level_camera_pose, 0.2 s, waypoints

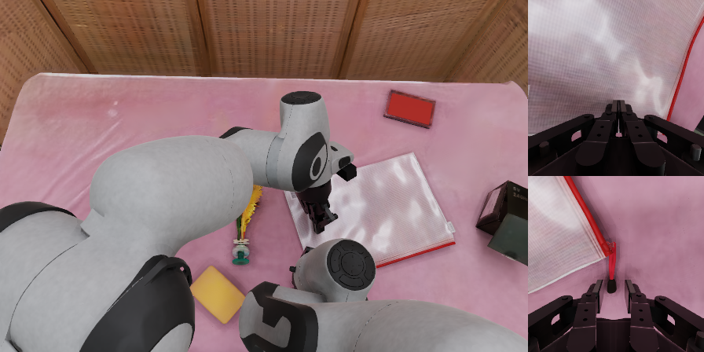R 76 846 90, -13 99 3, -21 0 -98, 25. L 125 836 214, 18 87 -47, 50 -49 -71, 1. Camera 874, 0 93 37, 100 0 0
R519712272487599503479500402025 L531709303518587453550451429001

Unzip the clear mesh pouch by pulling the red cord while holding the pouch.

R519713273486599503479500402026 L532710305518587454550452428000
